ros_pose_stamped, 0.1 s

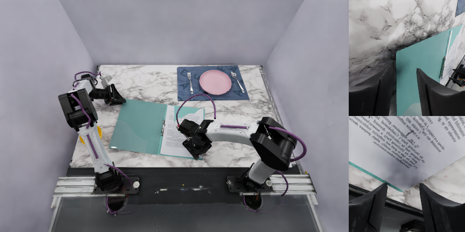R 145 -88 17, 6 4 -100, 63 -78 1, 51. L 457 338 39, 33 -74 -59, -6 -64 77, 33. Camera -108 44 852, 49 -1 -87, -1 -100 0
right_pose: {position: {x: 0.1446, y: -0.0882, z: 0.0174}, orientation: {x: -0.942, y: -0.332, z: -0.035, w: 0.008}}
right_gripper: {position: 0.0513}
left_pose: {position: {x: 0.4567, y: 0.3380, z: 0.0388}, orientation: {x: 0.891, y: 0.044, z: 0.164, w: 0.422}}
left_gripper: {position: 0.0331}

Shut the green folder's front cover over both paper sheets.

right_gripper: {position: 0.0516}
left_pose: {position: {x: 0.4542, y: 0.3185, z: 0.1078}, orientation: {x: 0.899, y: 0.042, z: 0.170, w: 0.402}}
left_gripper: {position: 0.0340}
